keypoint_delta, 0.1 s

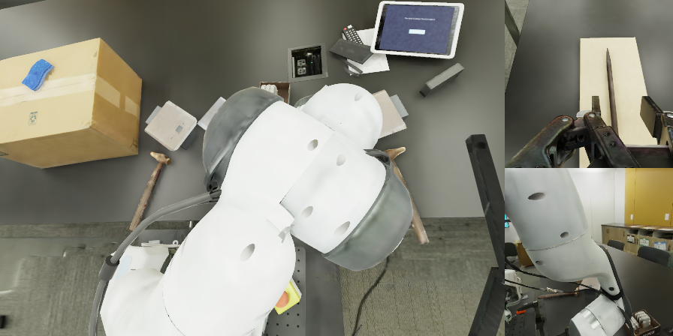R -123 891 243, -74 68 2, 3 0 100, 44. Camera 954, -19 94 28, 98 20 0

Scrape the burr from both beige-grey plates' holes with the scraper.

R510529502489485500486485492
